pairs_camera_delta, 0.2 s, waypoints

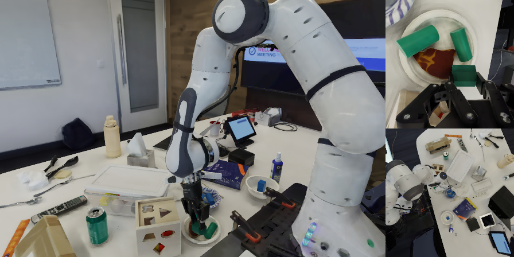R 21 347 801, 18 98 8, 61 -4 -79, 40. Camera 661, 2 -94 -34

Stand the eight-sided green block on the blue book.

position x=+20 y=-48 z=+29 rotation rx=+0.0 ry=+8.0 rz=+4.8 grip=-40
